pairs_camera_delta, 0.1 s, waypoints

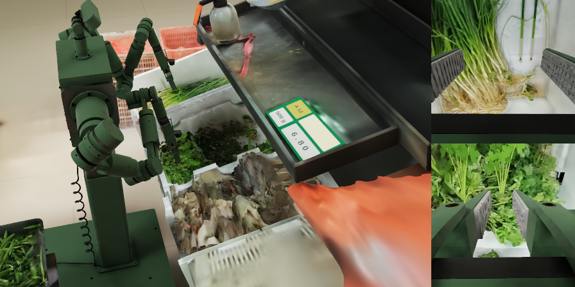R -164 61 2263, 21 74 64, 33 56 -76, 26. L -205 -283 2580, 29 71 64, 25 59 -77, 85. Camera 1399, 0 -80 -60

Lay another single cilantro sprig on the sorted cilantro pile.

R: position x=+2 y=+0 z=+0 grip=+2
